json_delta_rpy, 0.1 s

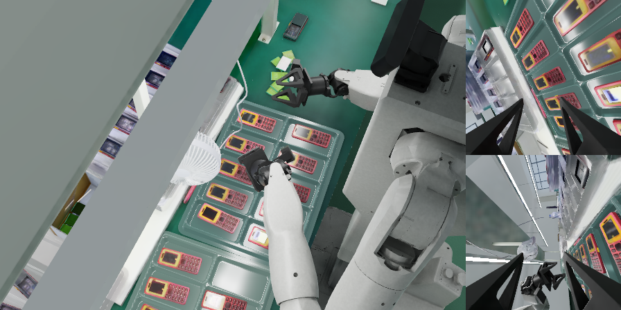R 428 -223 152, 77 62 17, 5 20 -98, 67. L 399 34 124, 44 -35 -82, -71 43 -57, 62. Camera 136 723 1604, 20 -42 -89, -91 -42 0

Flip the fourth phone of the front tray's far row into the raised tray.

{"right": {"position": {"x": -2.4, "y": 6.8, "z": -2.1}, "rotation": {"roll": 0.0, "pitch": 0.3, "yaw": 1.0}, "grip": 0.76}, "left": {"position": {"x": 0.3, "y": -8.9, "z": -0.5}, "rotation": {"roll": 2.5, "pitch": 0.2, "yaw": -3.2}, "grip": 0.70}}
